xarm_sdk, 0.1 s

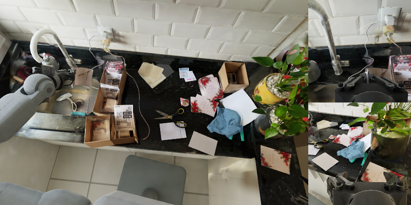R 283 -577 400, 70 39 -60, 46 -89 -3, 89. L 577 525 426, 73 14 -67, 12 -99 -8, 7. Camera 173 0 1198, 38 9 -92, 22 -97 0
right.set_servo_cartesian([283.3, -576.8, 400.0, -176.9, -53.1, 25.2])
right.set_gripper_position(850)
left.set_servo_cartesian([577.1, 524.6, 426.2, -173.6, -47.8, 2.0])
left.set_gripper_position(66)

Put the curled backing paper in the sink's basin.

left.set_servo_cartesian([560.1, 573.4, 384.8, -174.4, -45.4, 6.2])
left.set_gripper_position(2)
